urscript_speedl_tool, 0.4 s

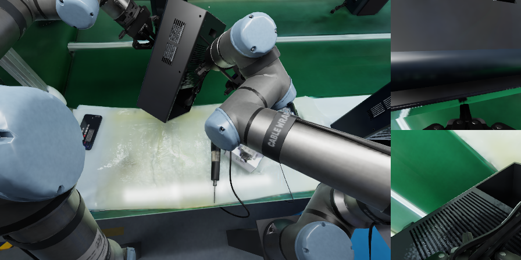R 54 485 488, -22 80 55, -68 28 -68, 1. L -94 495 573, 59 81 5, -63 50 -60, 0. Camera 753, 4 89 45, 100 -5 0

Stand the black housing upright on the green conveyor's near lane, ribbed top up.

speedl(in_tool([0.003, -0.036, 0.010, 0.23, 0.02, 0.01]), a=5) # right
rq_move(254) # right
speedl(in_tool([-0.020, -0.048, 0.025, 0.12, 0.05, 0.19]), a=5) # left
rq_move(255) # left
